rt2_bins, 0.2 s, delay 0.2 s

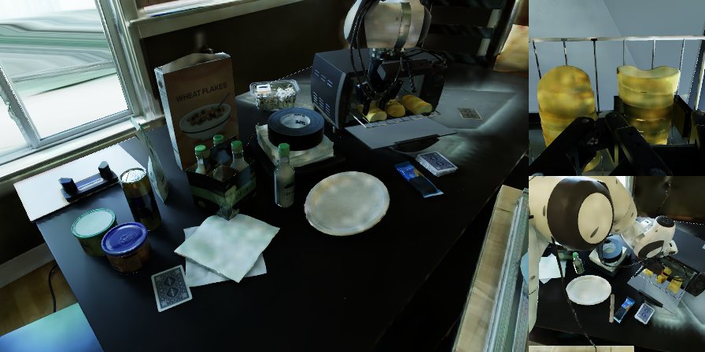R 485 -409 98, 7 -5 -100, 61 79 1, 48. Camera 177 511 545, 51 -62 -59, -80 -60 -4

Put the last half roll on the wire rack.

0 128 128 130 128 128 128 73
